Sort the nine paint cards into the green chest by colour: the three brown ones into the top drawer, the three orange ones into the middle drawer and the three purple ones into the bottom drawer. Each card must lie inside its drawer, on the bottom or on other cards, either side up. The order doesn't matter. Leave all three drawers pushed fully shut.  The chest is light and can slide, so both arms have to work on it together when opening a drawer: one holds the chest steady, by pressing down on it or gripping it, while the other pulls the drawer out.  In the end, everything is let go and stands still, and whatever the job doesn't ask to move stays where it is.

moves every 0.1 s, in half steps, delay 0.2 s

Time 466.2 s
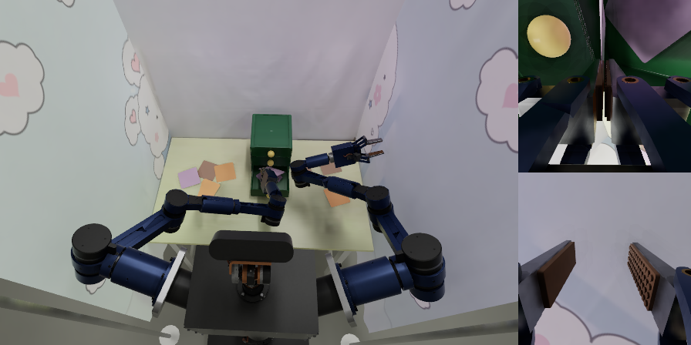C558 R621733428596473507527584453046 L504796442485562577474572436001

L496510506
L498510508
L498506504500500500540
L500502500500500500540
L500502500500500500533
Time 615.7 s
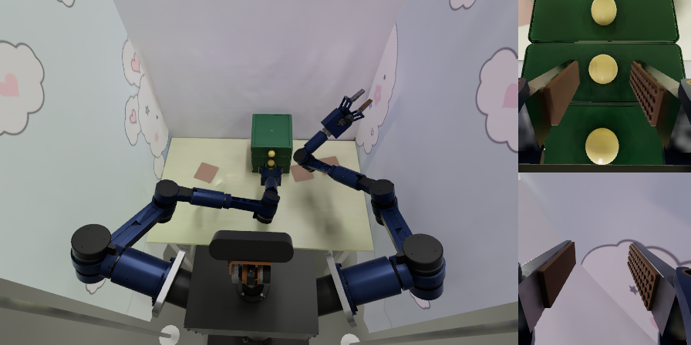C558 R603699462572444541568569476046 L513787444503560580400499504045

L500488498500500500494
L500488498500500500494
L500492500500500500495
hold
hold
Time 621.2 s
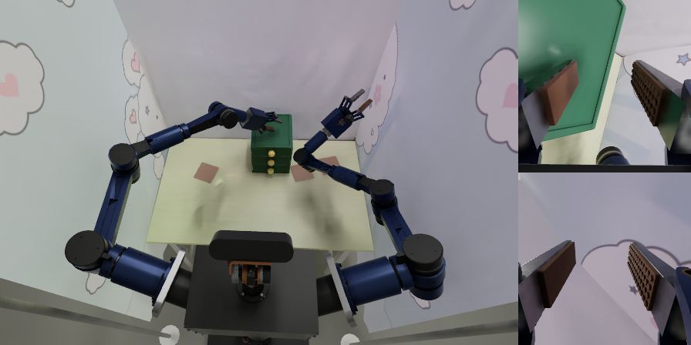C558 R603699462572444541568569476046 L521751473568565533561424523046

hold
hold
hold
hold
R504512508496498504500
R518544529491494517500
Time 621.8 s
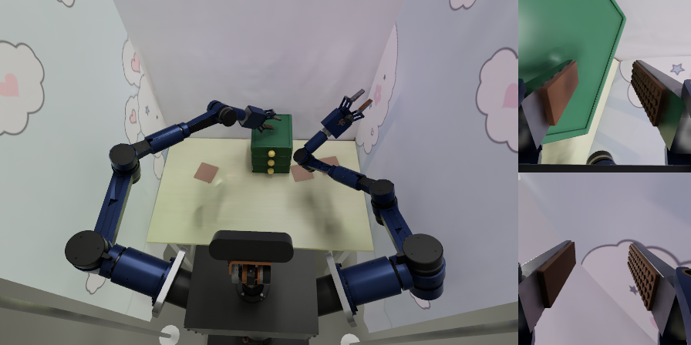C558 R603699462572444541568569476046 L520750475568564534558423529046

R527586551486488529500
R531622558482486541500
R531646554481486549500
R523656545481488551500
R514648529485492549500
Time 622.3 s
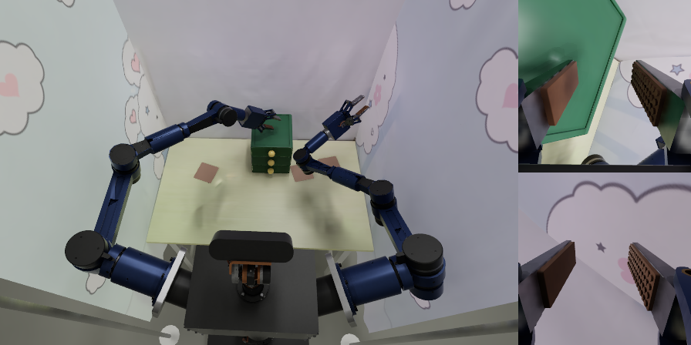C558 R609721474578470554550582473046 L520750475568564534558423529046

R503618516490496539500
R498572506493498524500
R498526500496498508500
hold
hold
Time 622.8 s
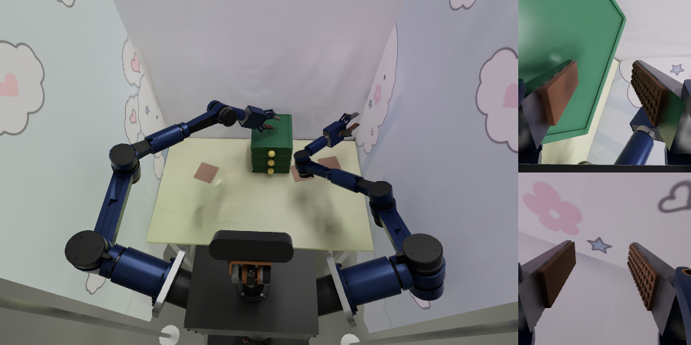C558 R611751480579504561521592466046 L520750475568564534558423529046

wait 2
R498516502500500506500
R496558502497500522500
R488608499492500538500
R475644491489502551500
R461660480489506559500
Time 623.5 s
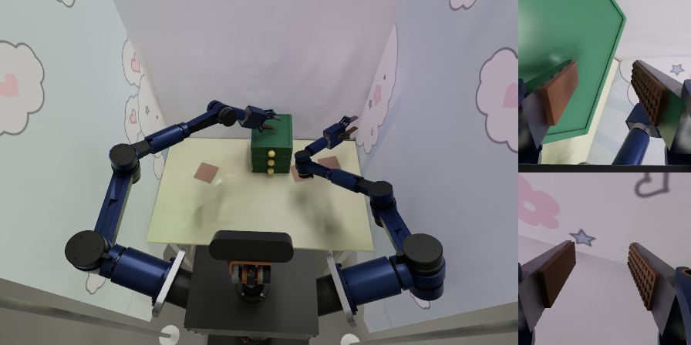C558 R611761480578515561510593464046 L520750475568564534558423529046

R448656471491508561500
R442636465491510557500
R448604469492510544500
R467558480495508526500
R488518493498502508500
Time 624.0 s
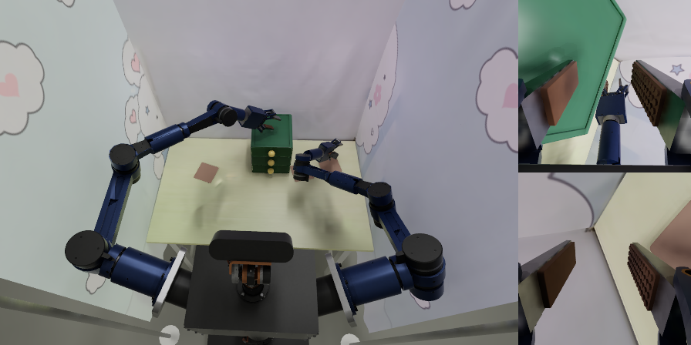C558 R598801474561559553458581458046 L520750475568564534558423529046

hold
hold
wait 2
R500512500
R500524502
R500520500
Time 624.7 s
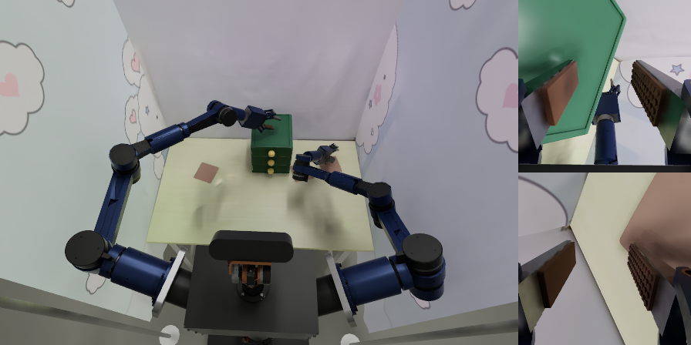C558 R595806472557565550451576457046 L520750475568564534558423529046

R498516498
R498516498
R500516498
R500514500
R500508500
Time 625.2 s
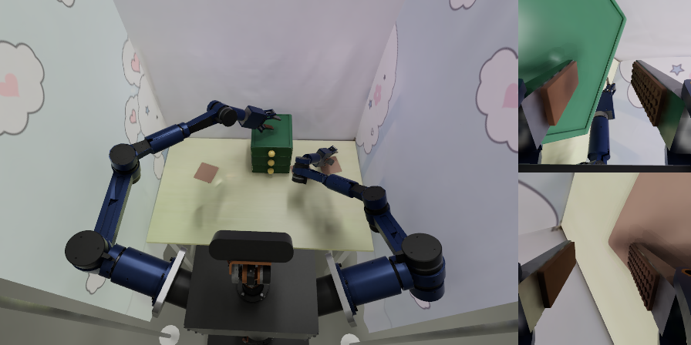C558 R595811472557565550451576458046 L520750475568564534558423529046

R500506498
R497504486500502500500
R495502476500506500500
R497502484
R497500484
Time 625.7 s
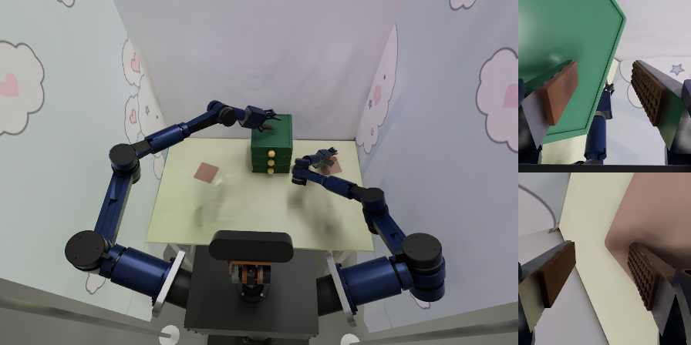C558 R595812471558564550451577459046 L520750475568564534558423529046

R499500476500504500500
R499502482
R497502484500502500500
R497500480500504500500
R497500480500504500500
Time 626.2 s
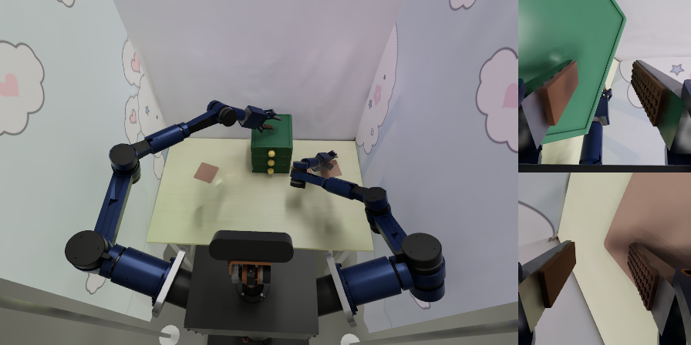C558 R594812466560564548450577460045 L520750475568564534558423529046

R497502480500504500500
R499502482
R497500484500504500500
R499500488
R497502490
